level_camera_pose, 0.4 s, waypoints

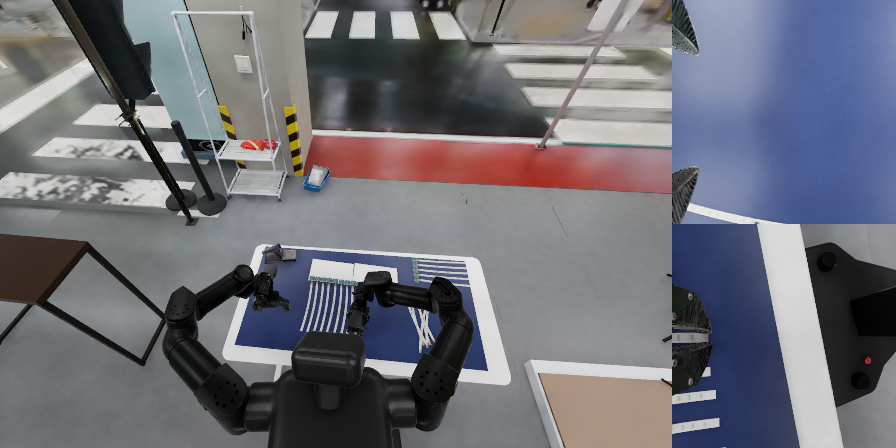R 60 1274 450, -10 94 -32, -96 0 29, 9. L -294 1247 541, 0 100 0, 100 0 -3, 95. Camera 1308, -1 76 65, 100 2 0
R515819363490594468404500529009 L427812385500600500600500497095

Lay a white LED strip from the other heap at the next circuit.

R514823364491594467403500526005
